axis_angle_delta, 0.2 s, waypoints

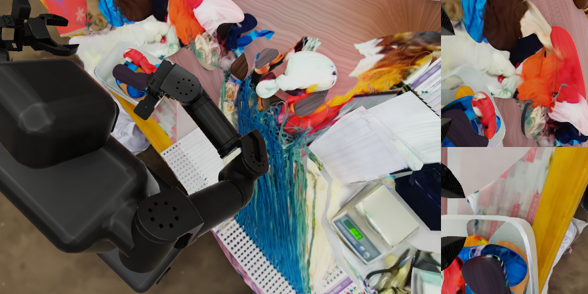R 328 138 127, 14 30 -94, -13 95 29, 49. L 260 444 231, 75 -29 -60, -38 -93 -2, 94. Camera 98 -312 1116, 19 16 -97, 64 -76 0

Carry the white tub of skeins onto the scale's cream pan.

right position: 0.0 0.1 -1.5; rotation: 0.79 0.50 -0.35 1.4; gripper: 1.8
